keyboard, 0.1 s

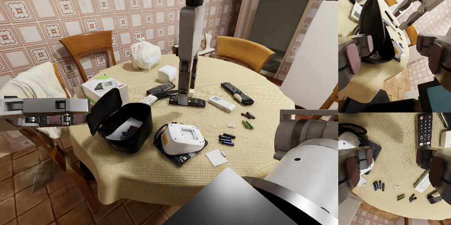R 69 327 526, 0 100 0, 35 -1 94, 101. L -236 287 355, 88 27 39, 45 -74 -51, 102. Base. Head -38 39. Camera 451, 0 63 78, 100 0 0

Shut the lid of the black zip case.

R> x1 L> d5 s1 e1 j1
